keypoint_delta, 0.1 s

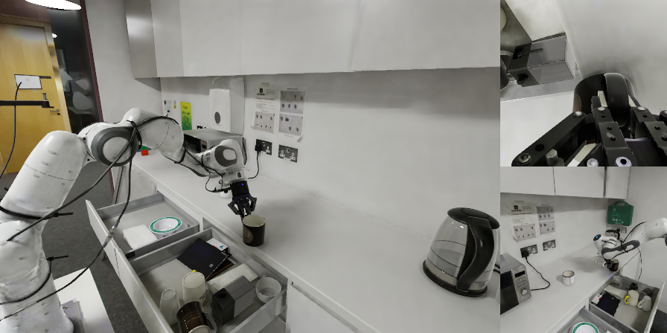R -2 520 883, 25 87 -43, 87 0 50, 18. Camera 580, 1 31 95, 100 -2 0

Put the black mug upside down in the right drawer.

R501464501514499509483499491
